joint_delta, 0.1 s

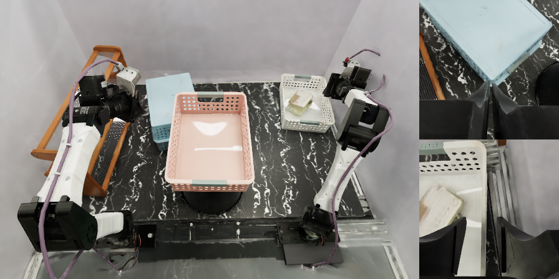R joints -26 132 103 -4 -18 -4, 580 -527 99, 85 -7 -52, -14 -98 -10, 40. L joints 1 69 69 -36 27 17, 338 242 273, 74 -43 -51, -49 -87 1, 0. Camera -199 21 864, 57 0 -82, -2 -100 -1

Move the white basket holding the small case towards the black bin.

R500515462551504503501
